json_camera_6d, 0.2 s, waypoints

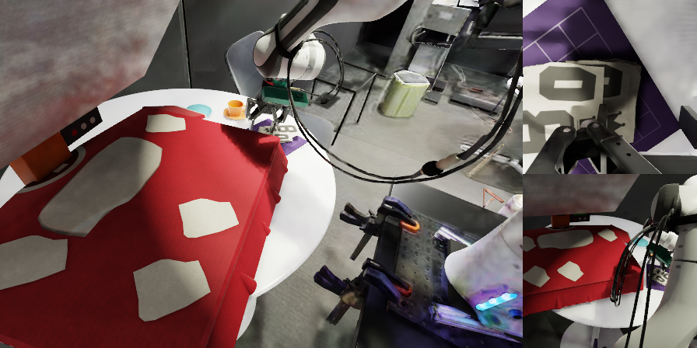R -1 -152 878, -27 73 63, -94 -6 -33, 66. Camera 526, 10 -72 -69
{"arm": {"position": [-0.001, -0.152, 0.878], "rotation": [0.198, 0.683, -0.703, -0.943, -0.062, -0.326], "gripper": 0.066}}

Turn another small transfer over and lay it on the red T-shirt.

{"arm": {"position": [0.005, -0.159, 0.873], "rotation": [0.236, 0.686, -0.688, -0.937, -0.026, -0.348], "gripper": 0.066}}
